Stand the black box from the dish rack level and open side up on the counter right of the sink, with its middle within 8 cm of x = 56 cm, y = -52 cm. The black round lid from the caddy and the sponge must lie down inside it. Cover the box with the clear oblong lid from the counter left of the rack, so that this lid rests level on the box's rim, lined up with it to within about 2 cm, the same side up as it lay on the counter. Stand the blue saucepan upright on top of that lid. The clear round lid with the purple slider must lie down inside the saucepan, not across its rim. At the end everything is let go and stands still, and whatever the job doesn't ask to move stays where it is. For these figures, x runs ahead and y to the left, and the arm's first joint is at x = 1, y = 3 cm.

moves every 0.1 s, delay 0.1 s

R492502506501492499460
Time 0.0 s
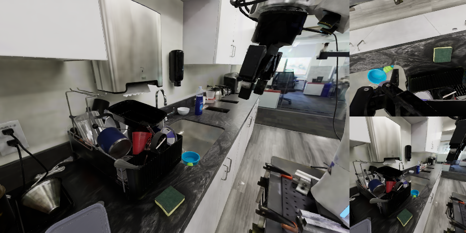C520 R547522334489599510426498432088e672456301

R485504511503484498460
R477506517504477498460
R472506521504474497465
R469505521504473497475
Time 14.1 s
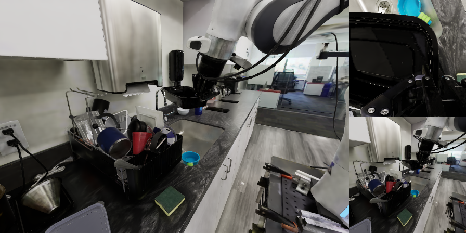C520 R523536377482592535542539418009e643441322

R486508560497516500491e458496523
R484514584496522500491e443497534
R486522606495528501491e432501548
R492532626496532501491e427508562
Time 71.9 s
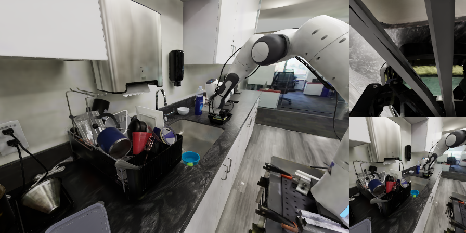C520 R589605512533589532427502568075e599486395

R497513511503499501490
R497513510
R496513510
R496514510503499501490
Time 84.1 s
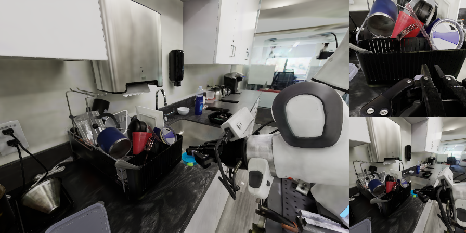C520 R511565345426533559563501578007e619443316

R472535472500504497500
R478536476499503495500
R479541477500503494500
R478541477502504494500
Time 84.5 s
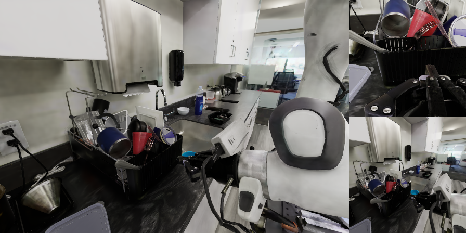C520 R504569336425531559563505577000e601447339

R475540472504503496500
R481536477505503495500
R480538478505503495500
R478538479506503495500
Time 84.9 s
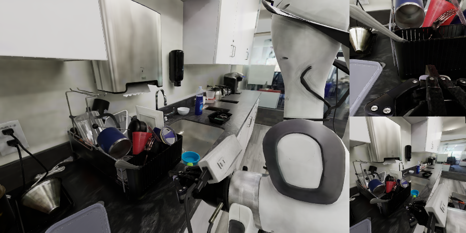C520 R497575328425530559564507577000e586457346

R474539477507503496500
R480535482507503495500
R478537482507503494500
R475537483507503494500
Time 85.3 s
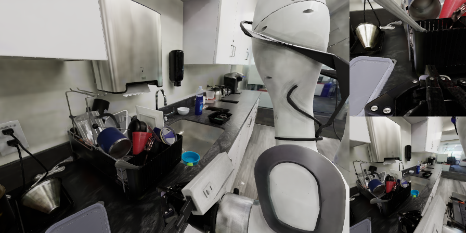C520 R489580320425529560564508576000e575467345

R470537482507504494500
R477534487507504494500
R474534489507504493500
R471534490506504493500
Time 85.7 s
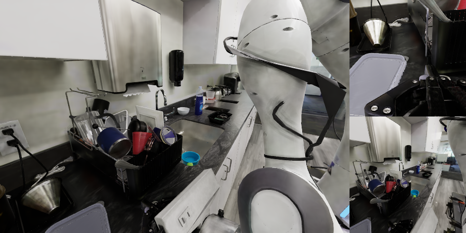C520 R480584313426529561565508576000e568475342

R465534490506504493500
R473532493506504493500
R470533494505503491500
R467534495504503490500
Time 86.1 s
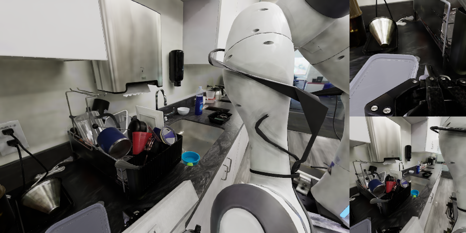C520 R470587309427529562567509574000e563482340

R461533495503503489500
R469532498503503489500
R468532500503503489500
R466533501502503488500
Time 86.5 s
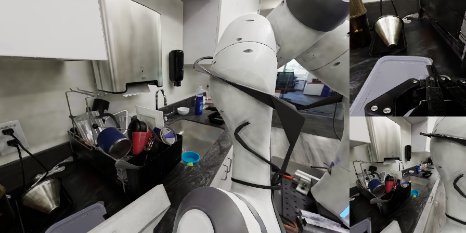C520 R458588308430532563569509572000e560488339

R463533501501503487500
R471533502502503487500
R475534503502503487500
R481535502502503487500
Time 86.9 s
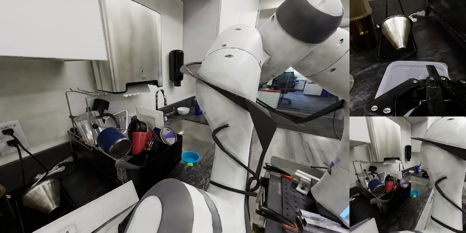C520 R446587308432537563570509571000e557494339

R485534501502503487500
R488534501502503487500
R492533501502502488500
R495534500502502488500
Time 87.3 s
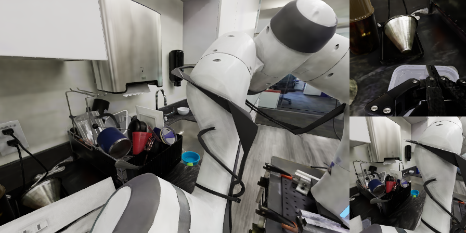C520 R439588308434540563572509569000e556498337

R498534500502502489500
R499534500503502489500
R500534500503501489500
R501534500503501488500
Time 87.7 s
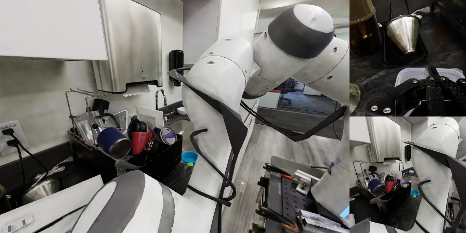C520 R435588309435542564573509568000e555500336

R503534500503501489500
R506533499503501489500
R509533498503500490500
R510533498503500490500
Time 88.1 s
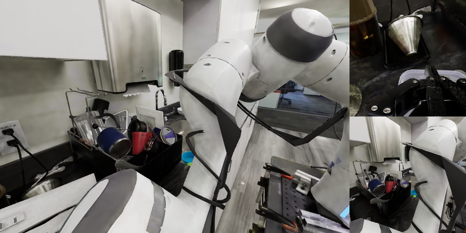C520 R432588309436543564573508568000e555502336

R511533498504500490500
R511533499504500490500
R509528499504500492500
R506519501503500494500
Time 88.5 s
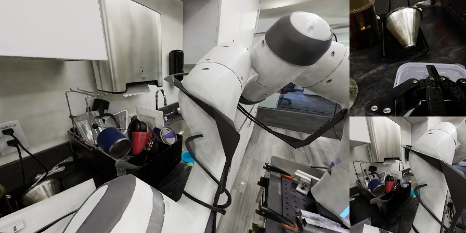C520 R434593308438546564573504568000e554504335

R503508502502501497500
R501499503
R500494503
R500494502
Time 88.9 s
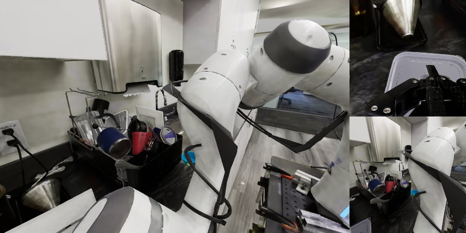C520 R435597308440548565573500568000e554507334

R502496501
R503497501
R503497500
R502497500
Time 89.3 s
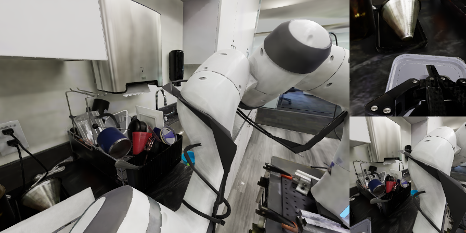C520 R435597309441547565574500567000e554506333

R502498500
R502498500
R502498500
R502498500
R502499500
R502500500
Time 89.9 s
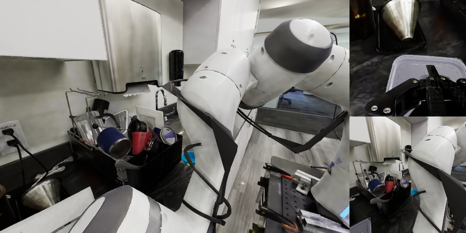C520 R435596309441547565574500567000e554506333

hold
hold
hold
hold
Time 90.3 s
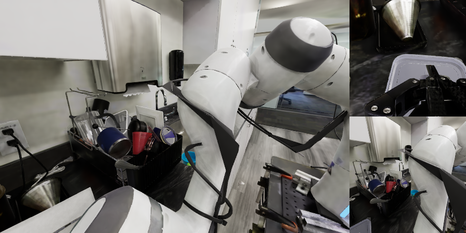C520 R435596308441547565574499568000e554506333

hold
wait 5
R487502508
R475504516
R462506524
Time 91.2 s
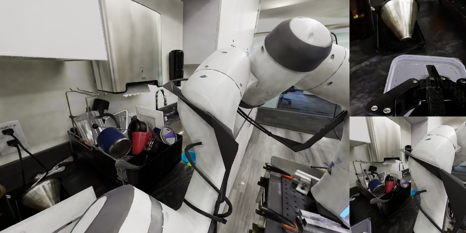C520 R435596310441547566574500567000e554506334

R464507519
R459511519
R456515518500497498500
R451517520501497498500
